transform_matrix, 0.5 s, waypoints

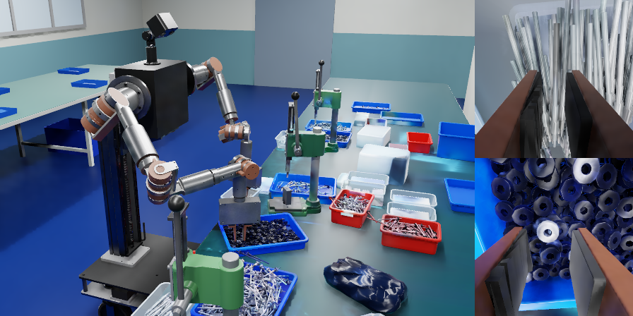R 456 -318 58, 0 1 -100, 89 45 0, 23. L 362 -7 68, -6 1 -100, -97 24 6, 13. Camera 941 -1677 885, -32 88 -34, 94 34 0
right matrix: -0.448 0.894 -0.002 0.456 0.894 0.448 0.008 -0.318 0.008 0.002 -1.000 0.058; gripper: 0.023
left matrix: -0.239 -0.969 -0.060 0.362 -0.971 0.239 0.012 -0.007 0.002 0.061 -0.998 0.068; gripper: 0.013

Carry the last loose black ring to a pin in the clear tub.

right matrix: -0.444 0.896 -0.006 0.455 0.896 0.444 0.005 -0.316 0.007 -0.003 -1.000 0.045
left matrix: -0.246 -0.967 -0.060 0.361 -0.969 0.246 0.015 -0.007 0.001 0.062 -0.998 0.058; gripper: 0.011
